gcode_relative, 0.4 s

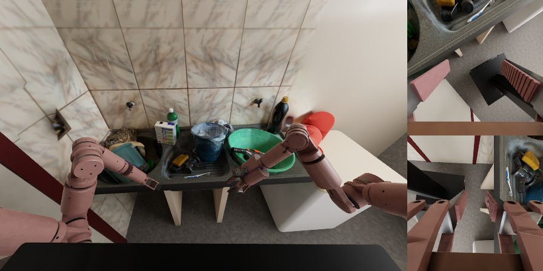R 387 -118 269, 7 48 -88, 99 8 12, 32. L 401 227 254, 23 -28 -93, -49 -86 13, 81. Base. Camera 56 -1 824, 77 0 -63, 0 -100 0

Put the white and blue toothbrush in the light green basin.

T1 G91 G1 X0.0 Y0.0 Z0.0 A0.0 B0.0 C0.0 S32.6
M100 (base) 19.1 2.0 -0.2
